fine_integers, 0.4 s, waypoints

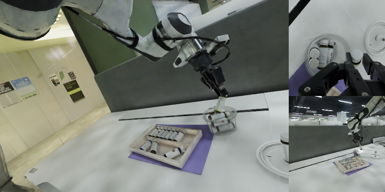R 690 -248 156, -21 -34 -92, -73 -57 38, 22. Camera 160 -340 374, 75 61 -24, 51 -78 -38
68956,-24818,15564,24773,-11625,-683,2169

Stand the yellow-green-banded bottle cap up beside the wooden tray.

68363,-24405,15805,24879,-11514,-948,0
